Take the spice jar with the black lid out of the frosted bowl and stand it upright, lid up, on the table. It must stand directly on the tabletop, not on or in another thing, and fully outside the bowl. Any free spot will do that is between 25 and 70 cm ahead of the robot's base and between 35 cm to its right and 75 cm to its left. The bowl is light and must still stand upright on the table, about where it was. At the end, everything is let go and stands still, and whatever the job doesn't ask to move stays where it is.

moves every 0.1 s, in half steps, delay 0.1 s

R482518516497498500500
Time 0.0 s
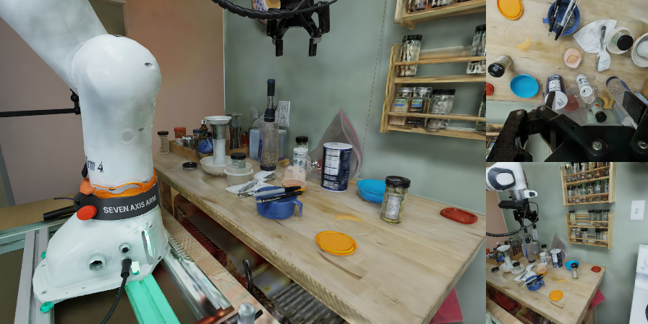C516 R529484413507598520427491568087e421420339

R466536531496496501500
R451552547493494501500
R443560556493494501500
R441562561493494501500
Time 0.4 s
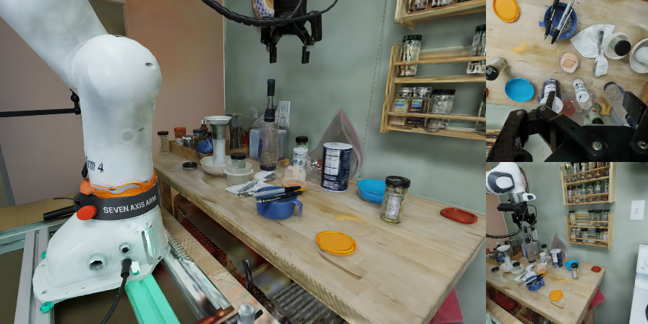C516 R525489416506598517426493566087e421420340

R455548546496496501500
R457548545496496501500
R456552548496496501500
R450560553496496501500
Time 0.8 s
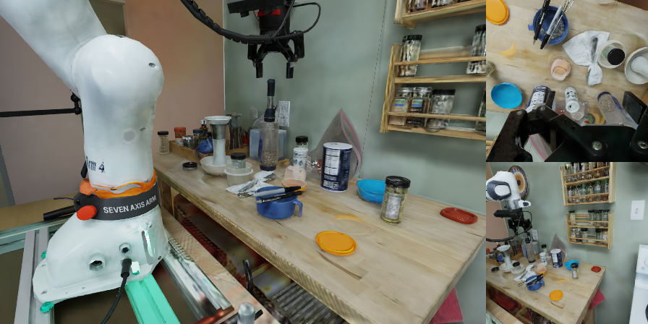C516 R517497423504599512423496564087e421419340

R458550546
R458554546497496503500
R456556548497496503500
R452564551495496504500
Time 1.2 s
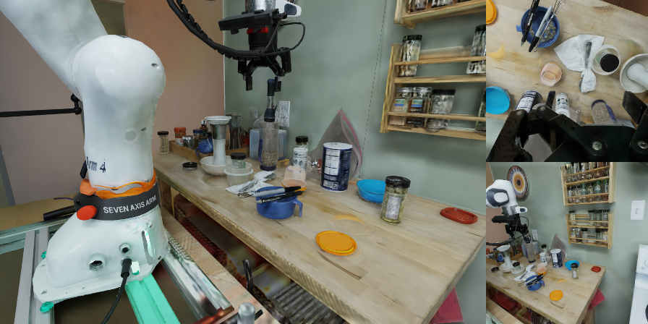C516 R511505428503600509421497561087e423419342

R459554545
R461558544496496501500
R461562544496496501500
R456570548494496502500
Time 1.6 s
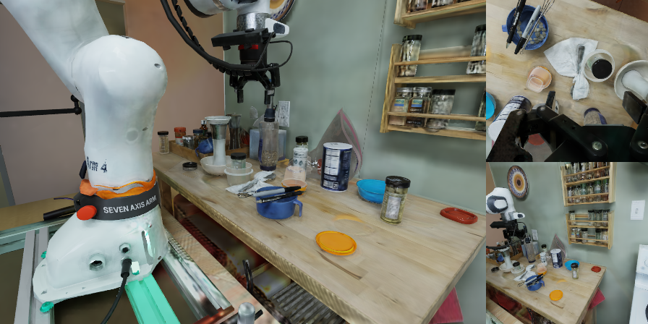C516 R505514434502600505419499559087e426417345

R464558541
R466564540497498503500
R467566538497498503500
R466570537497498503500
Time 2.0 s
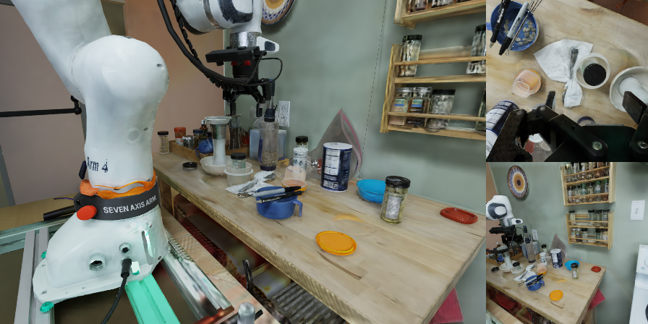C516 R500523439501600501417500556087e430416350

R467566536
R476546528
R483538523
R486530517
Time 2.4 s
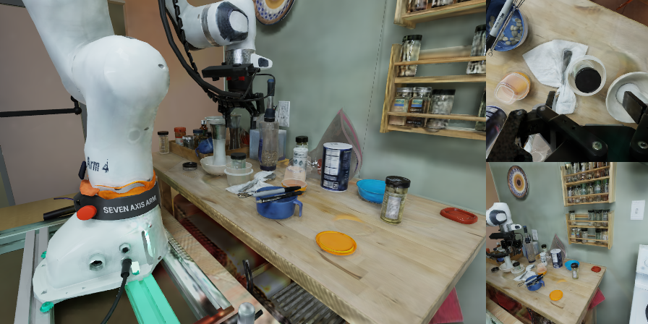C516 R496533442501600499416501555087e434415356

R486530517
R485528516
R485524516
R486522514
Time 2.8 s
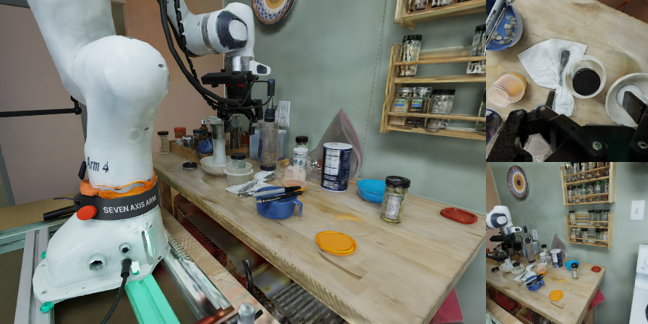C516 R495536443501600499416501555087e436414358

R486520514
R488520513
R488518513
R488512510
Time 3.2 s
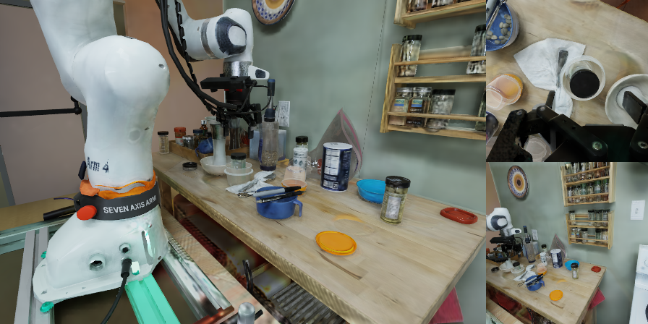C516 R495540444501600499416501555087e437414360

R489506509
R491502508
R492500509
R492500509
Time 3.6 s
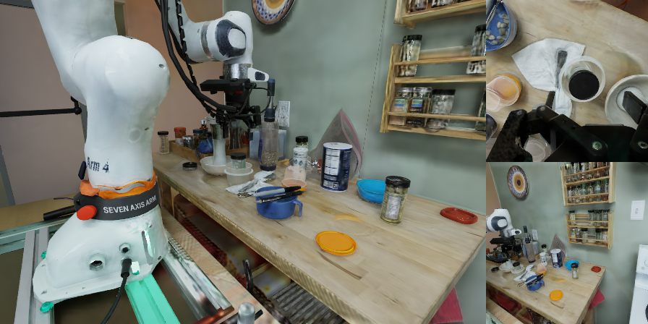C516 R494541445500600499416501555087e438414361

R492500506
R494502502
R497500500
hold
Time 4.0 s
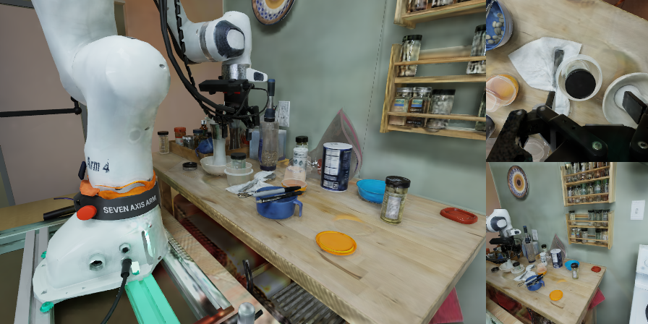C516 R493541446500600500417500556087e438414361

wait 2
R504520499
R507542496
R507558496
R507564496
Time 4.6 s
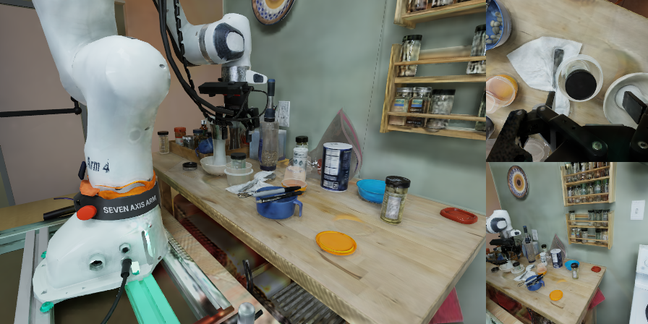C516 R493543446501600501417500556087e439414362

R509558498
R510548499
R510534499
R510526499
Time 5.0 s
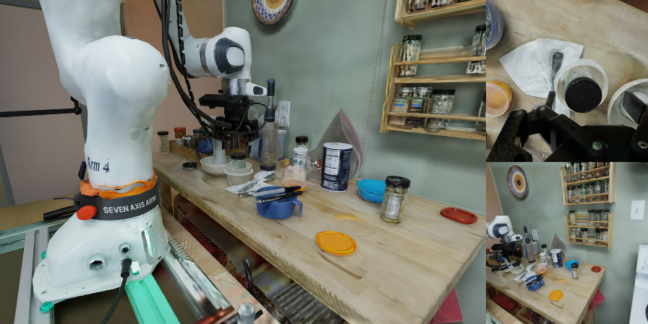C516 R493550445500600501417499556087e442414366

R512524498
R510524497
R510524497
R510526497
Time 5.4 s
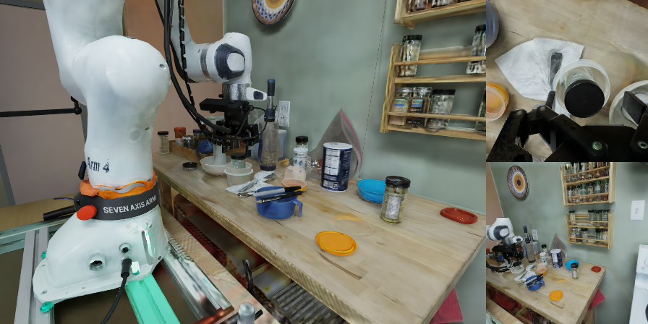C516 R493554446500600502417499556087e445414368

R510522497
R512516495
R512510495
R512506495
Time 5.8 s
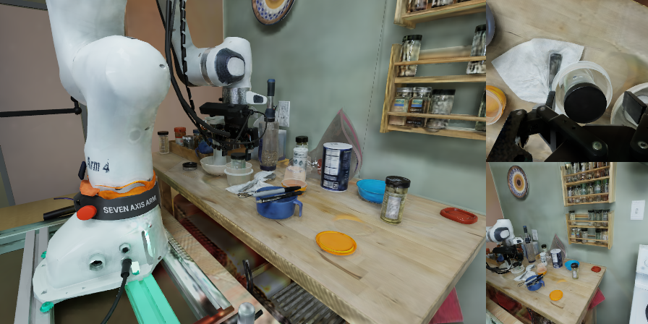C516 R493556446499600502418498557087e446414370

R512504495
R512504495
R510504497
R509504498
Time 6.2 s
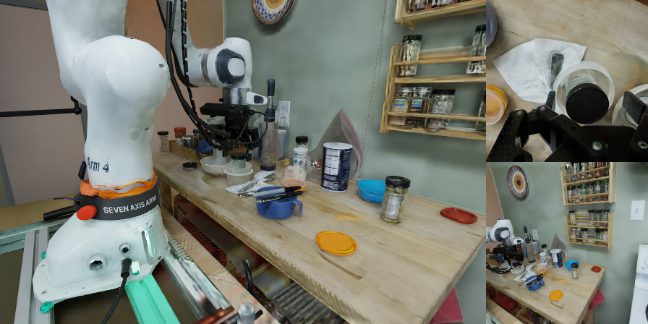C516 R493557445500600501417499556087e446414370

R506502500
hold
R501498504
R501498504
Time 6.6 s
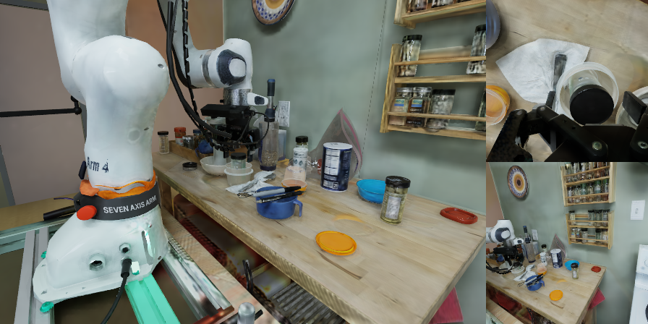C516 R494557445500600500417500556087e447415371

R501498504
hold
hold
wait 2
R499500498498498501460
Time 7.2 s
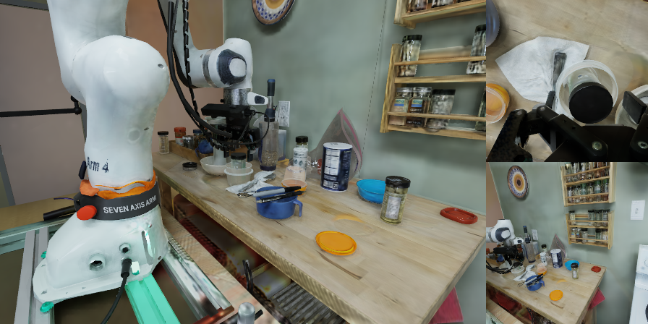C516 R494557445501600501417500556087e447415371

R499500498498498501460
R499500498498498501460
R499498498498498501460
R499498498498498501460
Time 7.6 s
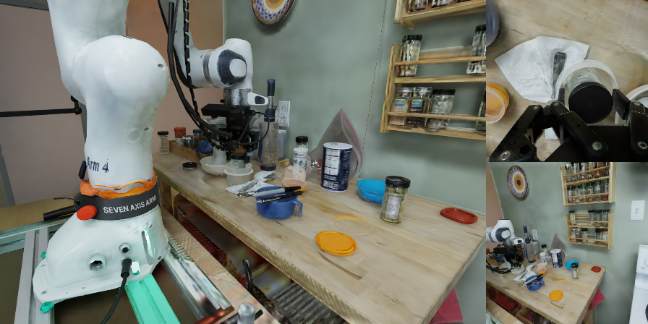C516 R495557445500600501417500556059e447415371

R499498498498498501460
R499498498498498501460
R499498498500498500460
R499498498500498500460
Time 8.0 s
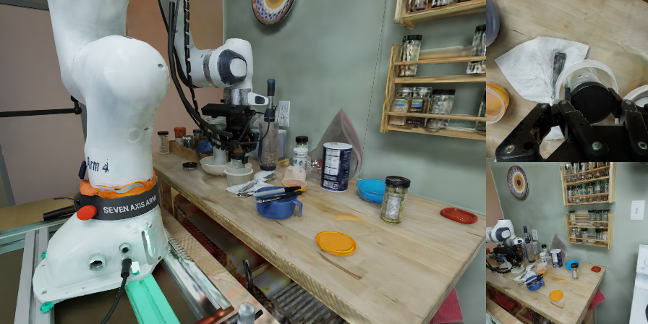C516 R494557445500600500417500556050e447415371

hold
hold
hold
hold
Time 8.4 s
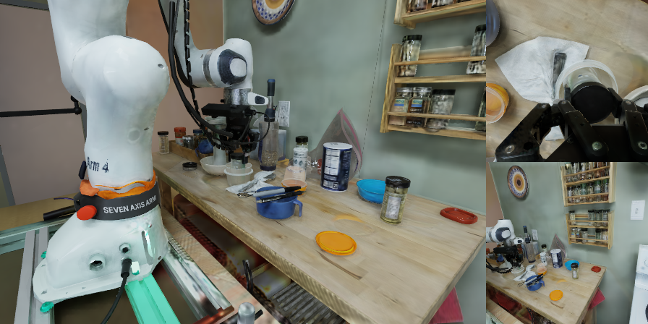C516 R494557445500600500417500555050e447415371

R499470498
R499442498
R500400500
R501366502
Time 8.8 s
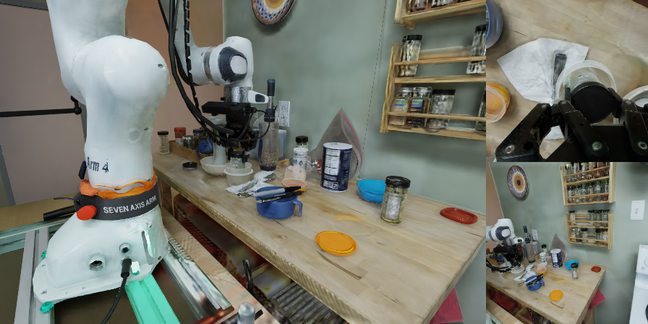C516 R494556445499600499416500555050e447414371

R474356501
R448360497506502500490
R415404496506502500490
R398444495506502500490
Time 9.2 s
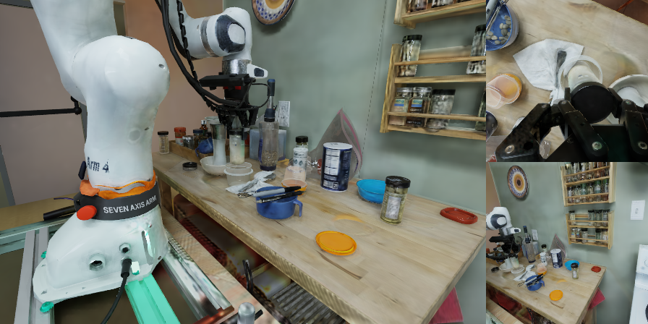C516 R492536445500600497416502554050e436414359

R393478494506504500490
R397516490506506500490
R403542488506508500490
R417552489506508500490
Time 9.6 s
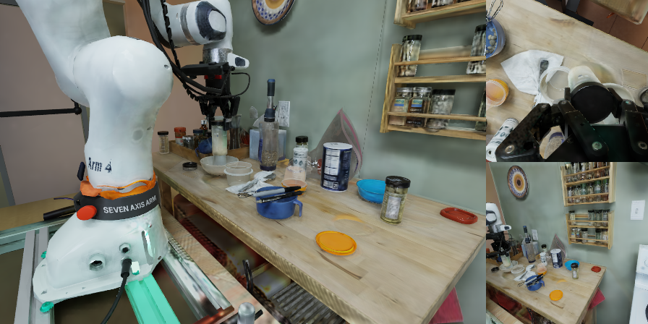C516 R478532445500600497415501552050e429416351

R442570494507508499490
R466576500507508499490
R481576503507508499490
R487572506506508500490
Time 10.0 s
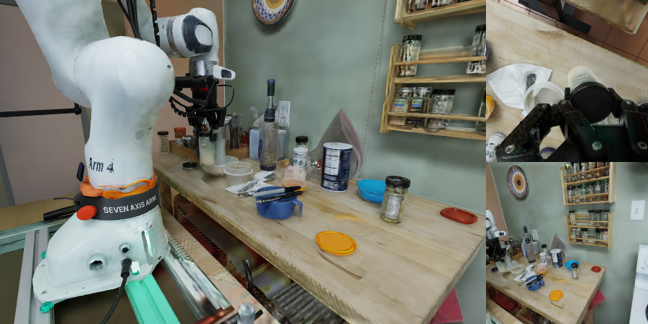C516 R470541443500600497415502552050e428416350

R489554509507508502490
R491544511507508502490
R492538512506508500490
R492534509507508499490
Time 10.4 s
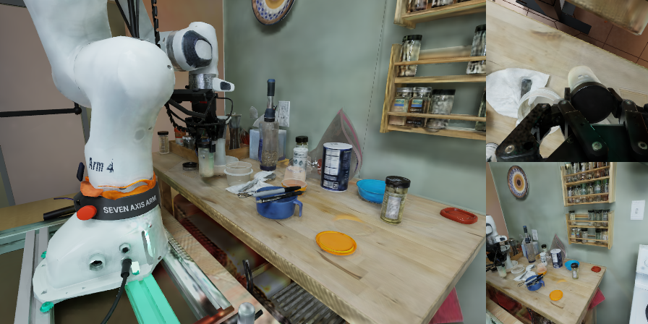C516 R469548443500600497415501553050e431415355

R494532508507508499490
R495530507507508499490
R497528505506508500490
R497528505506508500490
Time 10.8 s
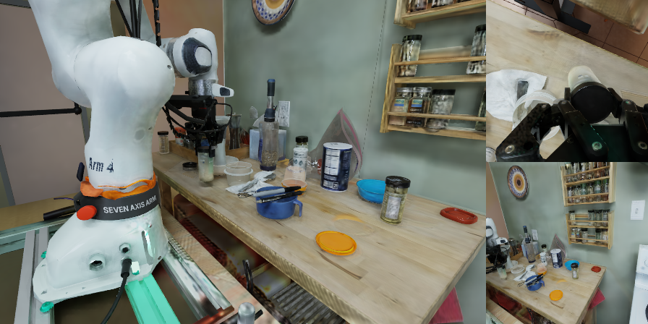C516 R469552443500600498415501553050e433414358

R497528505504508499490
R498522507504508499490
R498516507506508498490
R501510504506506498490
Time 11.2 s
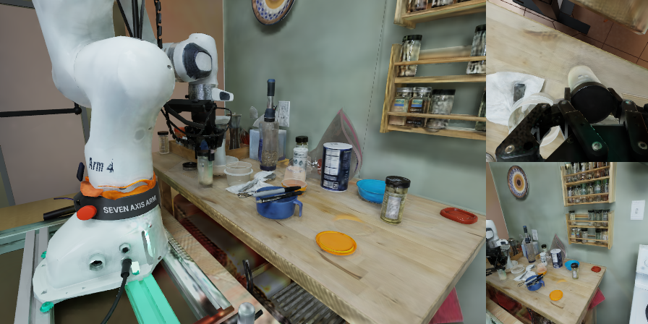C516 R468555443499600497415501553050e435414361

R501506504506506498490
R503506503506506498490
R503504503506506498490
R501504502504506499490
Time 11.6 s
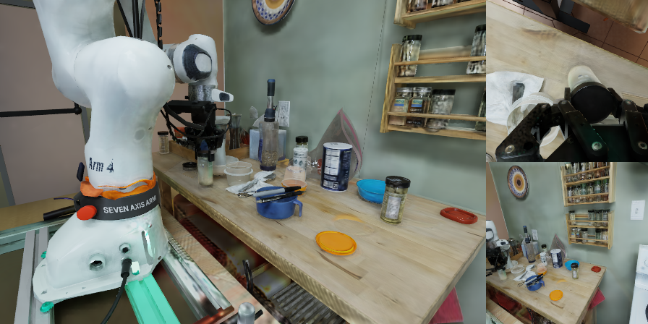C516 R468555444500600498415501553050e435414361

R500504500503506500490
hold
hold
hold
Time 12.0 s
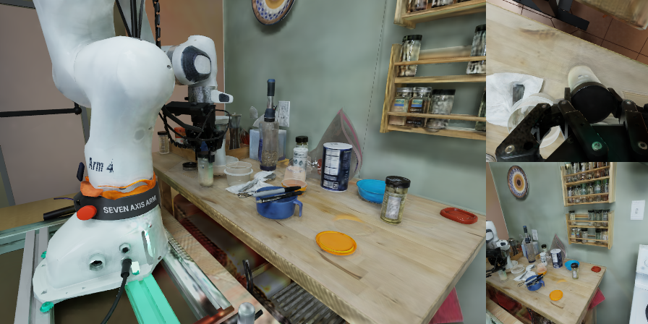C516 R468556444500600500417500555050e435414361

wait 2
R500504500
R500510500
R500514500
R500518500
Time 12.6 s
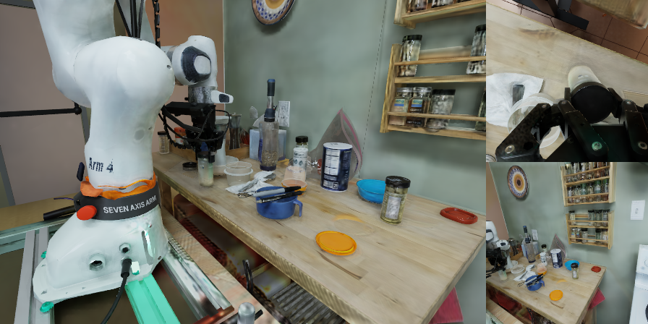C516 R468556444500600500417500556050e435414362

R500522500
R500522500
R500518500
R500500500
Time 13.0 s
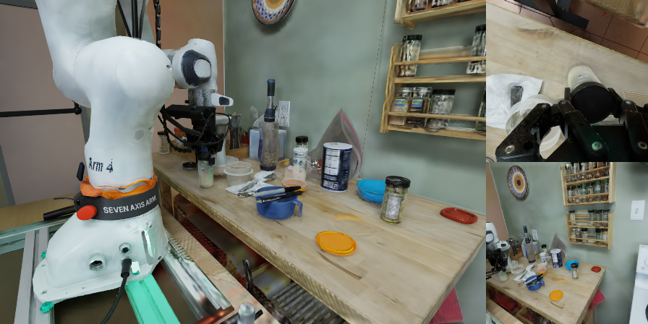C516 R469558444500600501417500556050e436414363

R500500500500500500490
hold
hold
R500500500500500500537
R500500500500500500537
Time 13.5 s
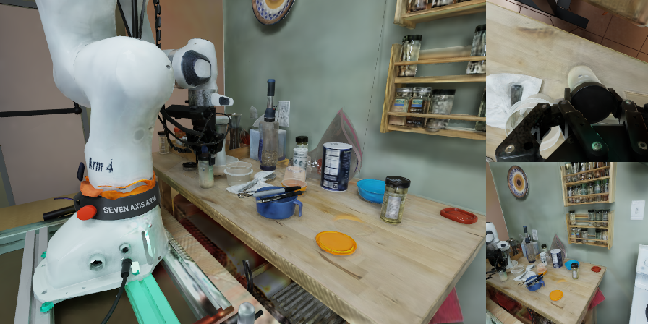C516 R469558444500600501417500556050e436414363

R500500500500500500537
R500500500500500500529
R500500500500500500520
R500500500500500500511
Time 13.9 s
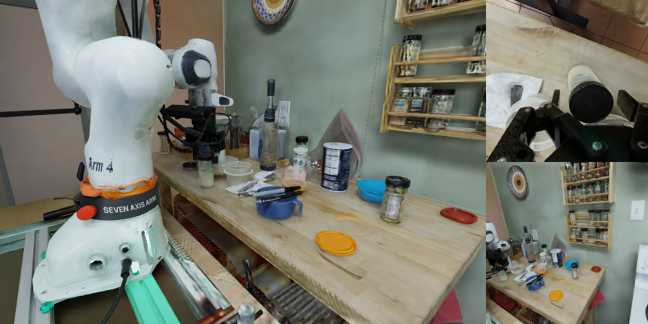C516 R469558444500600501417499556076e436414363

hold
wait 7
R499468498
R499434498
R499388498
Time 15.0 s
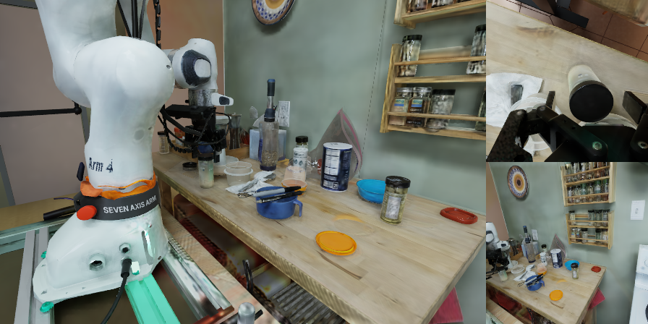C516 R469557444500600501417500556087e435414362

R496352498
R493378498
R492418496
R491462492
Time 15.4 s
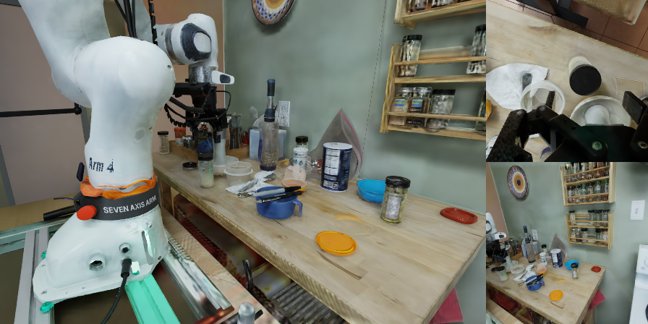C516 R470543445501600501418500557087e429416351

R489488491
R491498492497498505500
R491500492497498505500
R492498496
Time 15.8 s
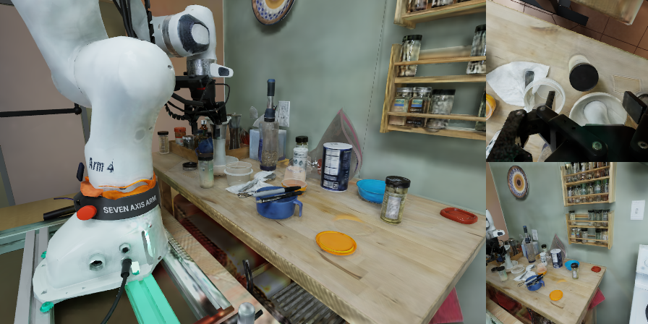C516 R469538444502600502418500557087e426417347

R494498500
R496496501
R498496501
R500496503
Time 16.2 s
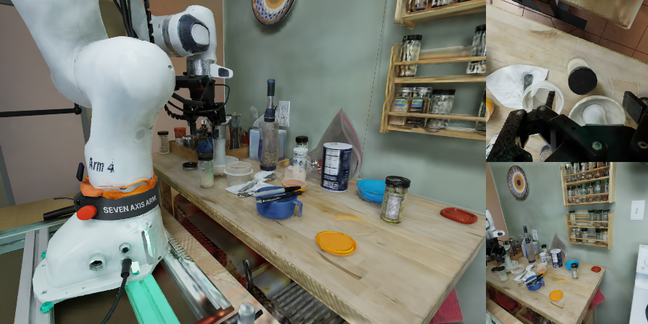C516 R468538444500600501417500556087e426417347

R501496504
R501496502
hold
hold
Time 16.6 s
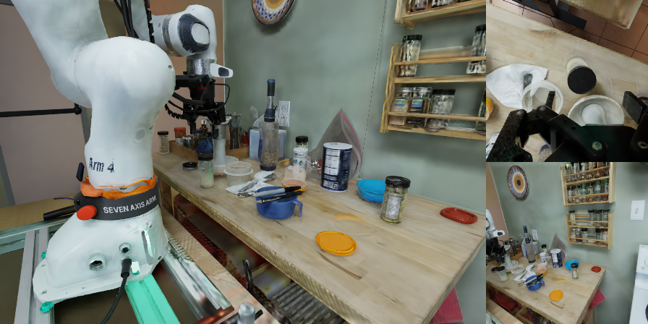C516 R468538444500600501417499556087e426417347

hold
hold
hold
hold
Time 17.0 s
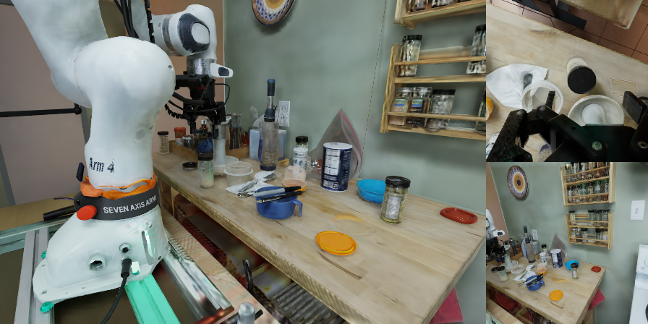C516 R468538444500600501417499556087e426417347

hold
hold
hold
hold
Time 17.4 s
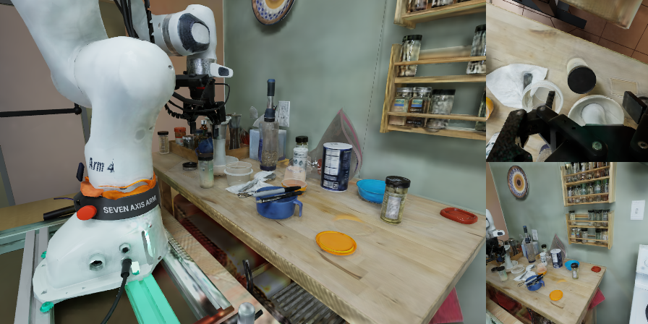C516 R468538444500600501417499556087e426417347

hold
hold
hold
hold
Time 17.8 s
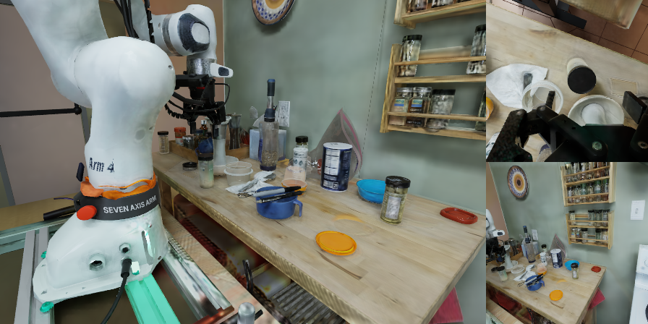C516 R468538444500600501417499556087e426417347

done
